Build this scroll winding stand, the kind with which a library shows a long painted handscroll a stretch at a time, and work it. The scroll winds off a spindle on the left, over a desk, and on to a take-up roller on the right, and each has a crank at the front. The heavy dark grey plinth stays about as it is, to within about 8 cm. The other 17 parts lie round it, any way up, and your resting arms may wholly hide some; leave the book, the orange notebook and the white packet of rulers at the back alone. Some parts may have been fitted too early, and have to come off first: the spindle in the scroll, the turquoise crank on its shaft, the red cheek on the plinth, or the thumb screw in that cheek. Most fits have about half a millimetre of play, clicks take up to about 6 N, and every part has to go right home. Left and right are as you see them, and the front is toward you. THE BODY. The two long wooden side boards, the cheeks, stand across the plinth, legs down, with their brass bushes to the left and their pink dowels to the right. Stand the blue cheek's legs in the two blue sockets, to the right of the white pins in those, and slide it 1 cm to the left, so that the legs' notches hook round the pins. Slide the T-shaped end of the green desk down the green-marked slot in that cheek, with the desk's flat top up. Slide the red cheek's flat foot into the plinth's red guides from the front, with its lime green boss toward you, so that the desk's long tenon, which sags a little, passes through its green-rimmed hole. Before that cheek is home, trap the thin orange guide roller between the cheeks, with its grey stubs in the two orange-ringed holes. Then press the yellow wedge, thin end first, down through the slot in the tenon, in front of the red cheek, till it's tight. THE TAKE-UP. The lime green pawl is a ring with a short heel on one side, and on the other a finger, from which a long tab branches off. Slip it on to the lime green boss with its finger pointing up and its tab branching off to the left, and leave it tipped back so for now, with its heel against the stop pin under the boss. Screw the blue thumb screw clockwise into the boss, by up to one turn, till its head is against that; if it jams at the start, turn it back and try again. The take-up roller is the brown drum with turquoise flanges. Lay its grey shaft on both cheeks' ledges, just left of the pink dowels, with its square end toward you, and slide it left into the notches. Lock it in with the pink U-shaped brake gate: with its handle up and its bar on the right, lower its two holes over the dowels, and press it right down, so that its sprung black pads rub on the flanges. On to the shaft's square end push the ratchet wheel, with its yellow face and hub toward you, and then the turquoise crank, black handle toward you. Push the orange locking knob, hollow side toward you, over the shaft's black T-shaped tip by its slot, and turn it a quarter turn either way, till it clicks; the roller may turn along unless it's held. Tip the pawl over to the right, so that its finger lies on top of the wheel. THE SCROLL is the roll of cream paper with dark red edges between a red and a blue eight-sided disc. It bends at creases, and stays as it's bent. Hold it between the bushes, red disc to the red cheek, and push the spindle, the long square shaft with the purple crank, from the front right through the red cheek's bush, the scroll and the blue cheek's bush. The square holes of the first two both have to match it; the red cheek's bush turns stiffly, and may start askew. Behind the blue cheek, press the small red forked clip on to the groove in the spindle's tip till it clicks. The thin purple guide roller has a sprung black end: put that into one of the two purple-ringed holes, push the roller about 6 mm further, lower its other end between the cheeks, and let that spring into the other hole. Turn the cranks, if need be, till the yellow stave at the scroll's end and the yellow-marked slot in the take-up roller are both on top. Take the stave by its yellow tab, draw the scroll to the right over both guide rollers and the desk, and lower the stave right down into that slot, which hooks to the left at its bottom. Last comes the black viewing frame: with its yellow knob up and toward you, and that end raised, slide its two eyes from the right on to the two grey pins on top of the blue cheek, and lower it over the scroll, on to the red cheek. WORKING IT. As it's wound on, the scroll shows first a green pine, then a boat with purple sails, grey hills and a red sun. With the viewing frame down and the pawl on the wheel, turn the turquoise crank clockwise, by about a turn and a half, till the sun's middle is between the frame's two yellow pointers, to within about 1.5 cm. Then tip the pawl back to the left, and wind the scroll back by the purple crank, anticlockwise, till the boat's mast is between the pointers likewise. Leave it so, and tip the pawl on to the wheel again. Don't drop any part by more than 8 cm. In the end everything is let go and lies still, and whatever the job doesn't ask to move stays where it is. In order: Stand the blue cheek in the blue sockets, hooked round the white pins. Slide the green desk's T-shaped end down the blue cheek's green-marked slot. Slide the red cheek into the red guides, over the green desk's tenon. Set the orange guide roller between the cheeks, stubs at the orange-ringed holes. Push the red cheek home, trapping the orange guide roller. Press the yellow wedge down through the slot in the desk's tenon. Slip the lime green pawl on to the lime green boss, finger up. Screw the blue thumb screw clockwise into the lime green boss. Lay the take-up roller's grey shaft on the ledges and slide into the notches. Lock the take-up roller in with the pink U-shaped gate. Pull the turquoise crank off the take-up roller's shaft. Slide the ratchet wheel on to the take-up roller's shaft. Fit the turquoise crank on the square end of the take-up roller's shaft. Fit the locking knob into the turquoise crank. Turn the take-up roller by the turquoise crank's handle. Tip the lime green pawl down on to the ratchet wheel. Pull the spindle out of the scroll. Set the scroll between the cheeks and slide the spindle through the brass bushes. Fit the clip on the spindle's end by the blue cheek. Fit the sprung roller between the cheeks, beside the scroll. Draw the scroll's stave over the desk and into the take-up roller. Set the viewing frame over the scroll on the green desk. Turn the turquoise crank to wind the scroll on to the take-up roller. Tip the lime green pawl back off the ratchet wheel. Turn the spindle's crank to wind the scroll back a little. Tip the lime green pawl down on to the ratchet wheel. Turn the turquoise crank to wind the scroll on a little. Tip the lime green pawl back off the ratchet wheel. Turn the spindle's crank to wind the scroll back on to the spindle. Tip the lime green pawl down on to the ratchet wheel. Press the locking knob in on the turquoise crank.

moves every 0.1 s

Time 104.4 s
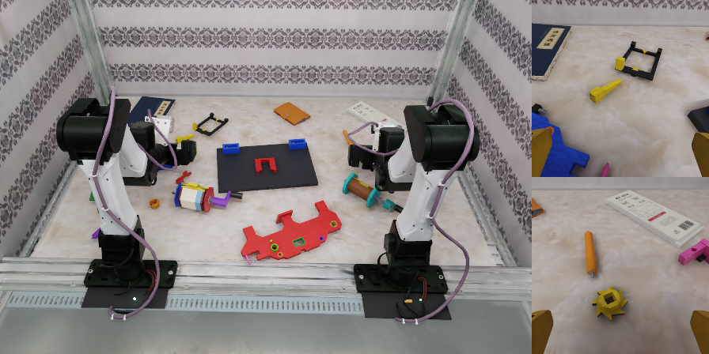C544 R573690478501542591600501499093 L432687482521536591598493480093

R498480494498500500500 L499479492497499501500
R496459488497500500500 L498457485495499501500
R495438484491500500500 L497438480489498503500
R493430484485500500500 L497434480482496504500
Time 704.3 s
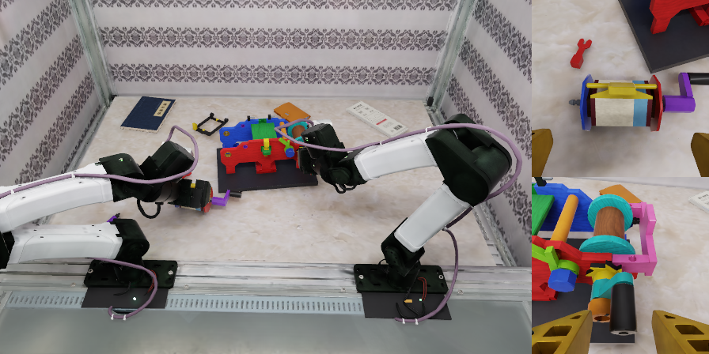C544 R529677459489549586599499513039 L448680428516570569598499479092

R499501502
R498499502
R497499501
R497498501
R497498501
R497499501
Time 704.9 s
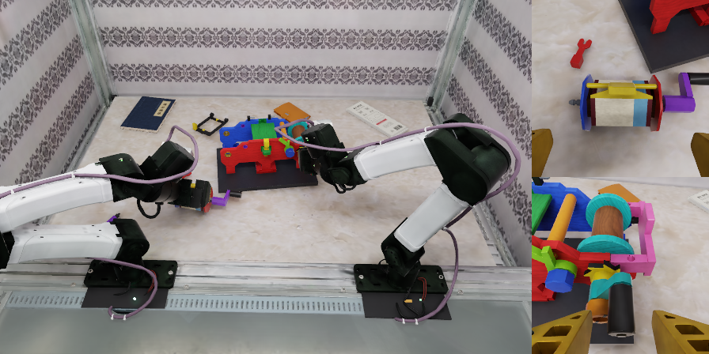C544 R529678459489549586599499513039 L448680428516570569598499479092

R498499501
R498499501
hold
hold
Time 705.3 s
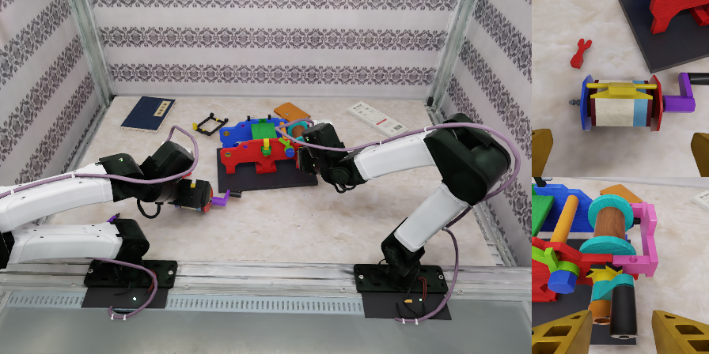C544 R529677460488549586599500513039 L448680428516570569598499479092

hold
R500499500499501500495
R500499500500501500495
R500499500500501500490
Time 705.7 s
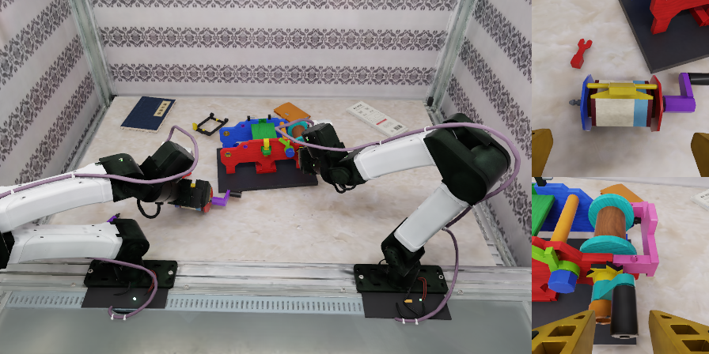C544 R529678460488550586599500513033 L448680428516570569598499479092

R500499500500501500490
R500499500500501500490
R500499501500501500490
R501499501500501500490
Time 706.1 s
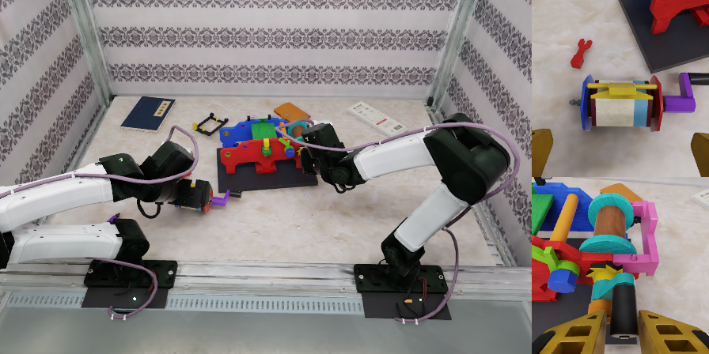C544 R529678460488550586599501513018 L448680428516570569598499479092

R501498501500501500491
R500498501500500500492
R500498501500500500495
R500498501500500500495
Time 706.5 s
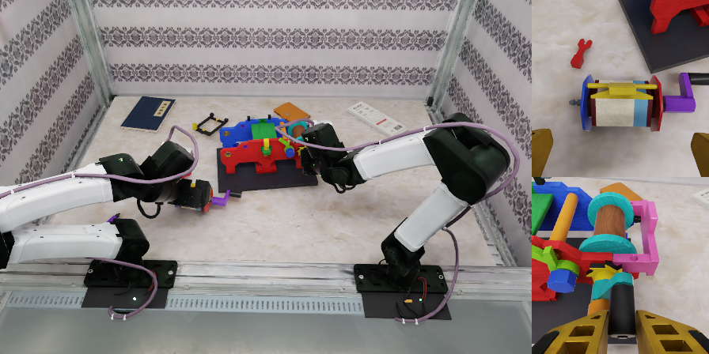C544 R529678460488550586599501513016 L448680428516570569598499479092

R500498500500500500505
R500498500
hold
hold
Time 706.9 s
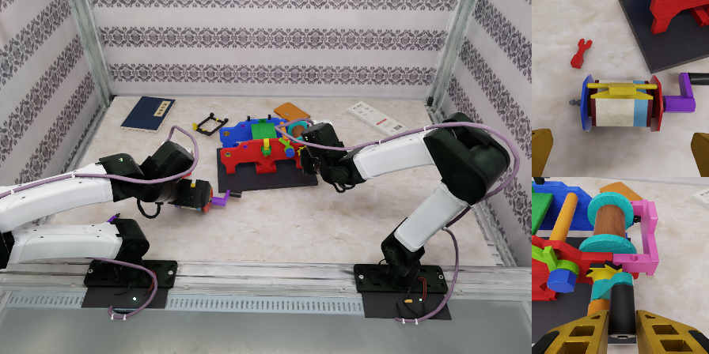C544 R529678460489550586599500513016 L448680428516570569598499479092

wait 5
R508505499499501498500
R515512498498502496500
R517516498497502496500
R518519497497501496500
R518522496497501496500
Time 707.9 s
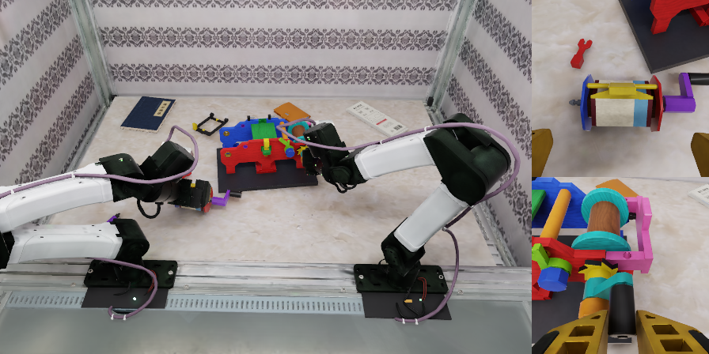C544 R531679460490551585599500512016 L448680428516570569598499479092

R516523496498500496500
R512523496498499497500
R511524496498498497500
R509526495497498497500
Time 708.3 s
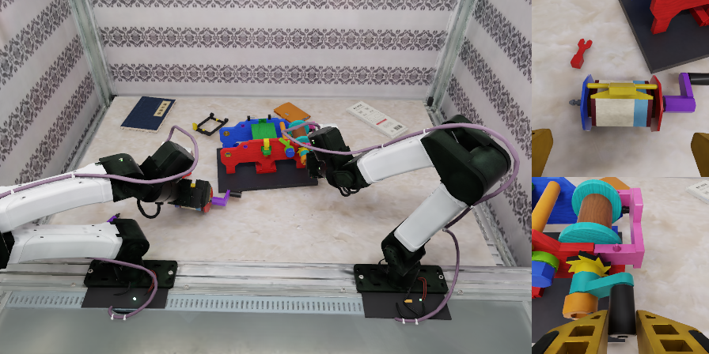C544 R533682460489551585599501512016 L448680428516570569598499479092

R507528495497498496500
R505528495497498496500
R502528495497497497500
R499526495497496498500
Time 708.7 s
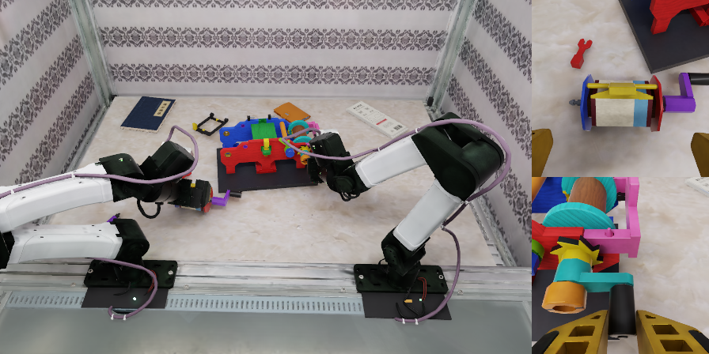C544 R534686460490552585599500511016 L448680428516570569598499479092

R496523495498496499500
R493521495499496500500
R491519496499496500500
R490517496500496500500
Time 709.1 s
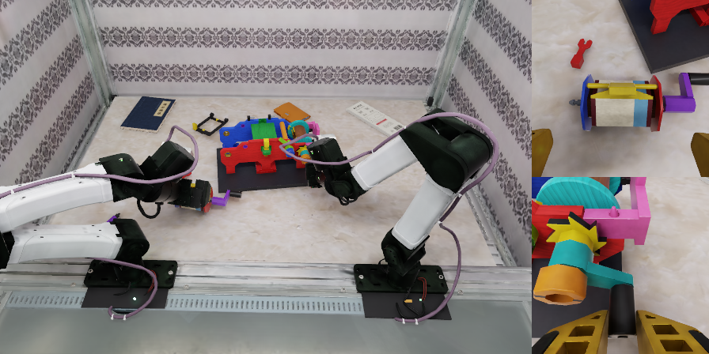C544 R533690460490553584599499512016 L448680428516570569598499479092

R488514497501497501500
R487511497502497502500
R486508498502498503500
R489505498502498504500
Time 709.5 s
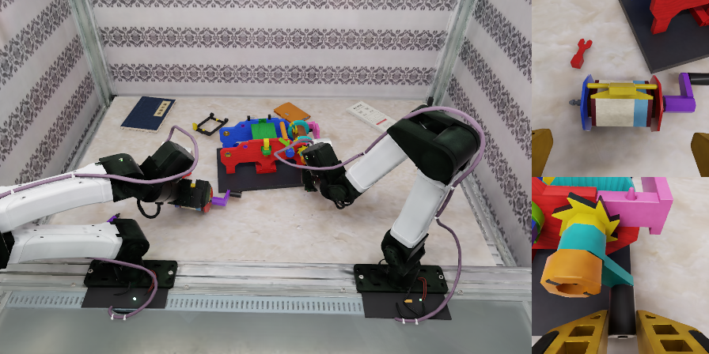C544 R530693460490553585599498513016 L448680428516570569598499479092

R488503499502498504500
R486503499502498503500
R486502499502498503500
R485501500502499503500
